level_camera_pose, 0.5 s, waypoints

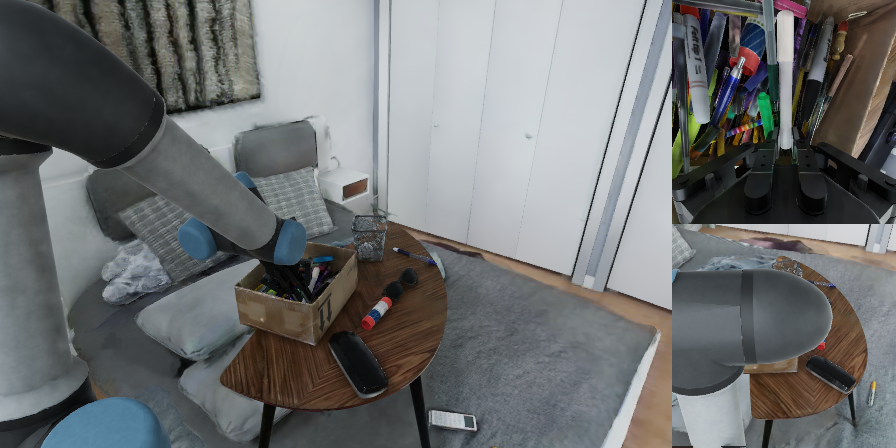R -105 528 697, 40 91 -8, 90 -41 -14, 14. Camera 599, -2 45 89, 100 6 0
R474632424540591492590459486014

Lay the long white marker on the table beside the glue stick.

R490606411536593491591463481000
